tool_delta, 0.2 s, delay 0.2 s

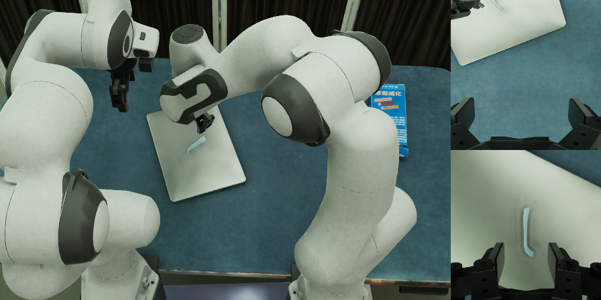R -79 1161 828, 0 100 0, 68 0 -74, 40. L -224 966 771, -1 100 -1, -7 -1 -100, 85. Camera 1286, 0 84 54, 100 0 0

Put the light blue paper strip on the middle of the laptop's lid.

R499497502500500500499
